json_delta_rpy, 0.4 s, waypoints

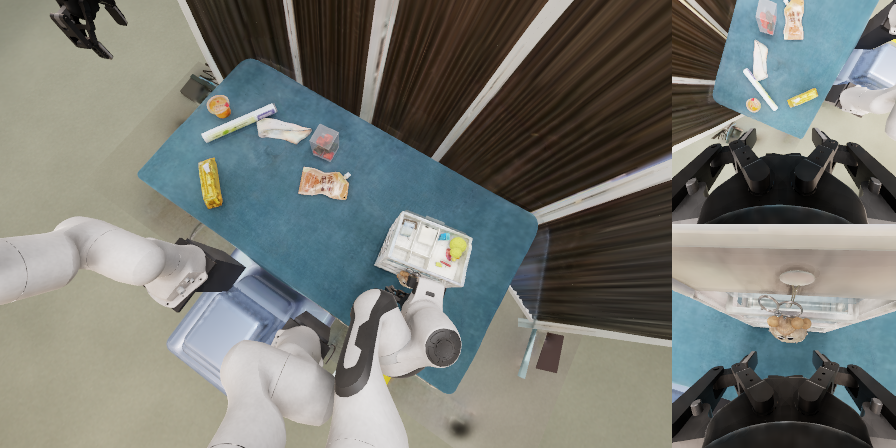R 333 -429 135, 26 12 -96, 29 -96 -4, 85. L 394 441 517, 0 0 -100, -90 -43 0, 85. Camera 220 -248 976, 20 14 -97, 56 -83 0

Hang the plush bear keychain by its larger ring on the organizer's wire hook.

{"right": {"position": {"x": -33.7, "y": -6.7, "z": 53.1}, "rotation": {"roll": -3.0, "pitch": 5.7, "yaw": -0.1}}, "left": {"position": {"x": 0.0, "y": -0.1, "z": 0.0}}}
